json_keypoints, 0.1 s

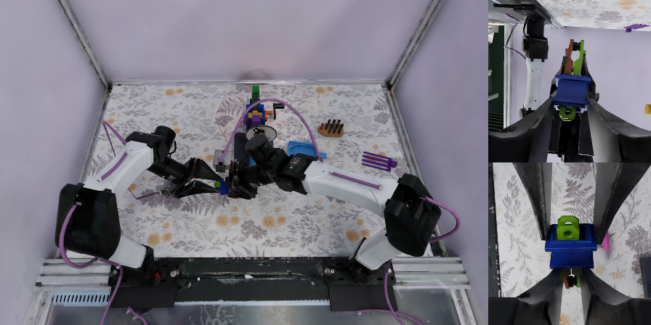R 195 59 155, 7 80 -60, 100 -9 -1, 18. L 200 102 180, -18 -76 -62, 98 -16 -9, 35. Camera -192 20 958, 51 0 -86, -1 -100 0
{"right": {"points": [187.2, -36.9, 227.1, 176.2, 60.4, 155.1, 214.1, 56.9, 154.7]}, "left": {"points": [222.2, 193.6, 254.5, 227.6, 97.3, 177.9, 173.2, 106.2, 182.8]}}

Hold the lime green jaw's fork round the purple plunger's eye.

{"right": {"points": [190.2, -44.9, 229.6, 185.9, 53.9, 160.4, 211.7, 51.4, 160.0]}, "left": {"points": [222.2, 193.6, 254.5, 238.8, 95.4, 176.9, 162.0, 108.1, 183.8]}}
